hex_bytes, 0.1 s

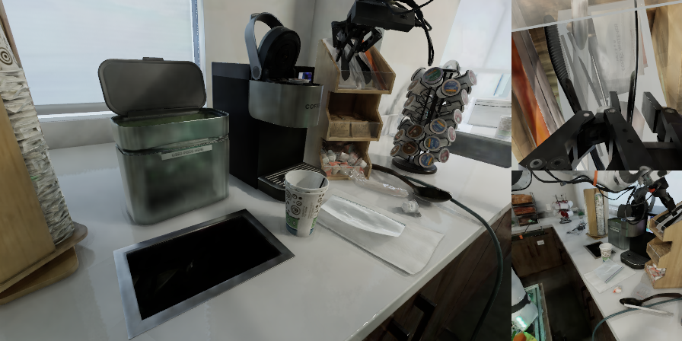R 252 -14 780, -8 80 60, -99 -10 0, 29. Camera 340, 2 41 91, 100 -5 0

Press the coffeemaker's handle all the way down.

7FA81A7007EF7FB7D8AF0
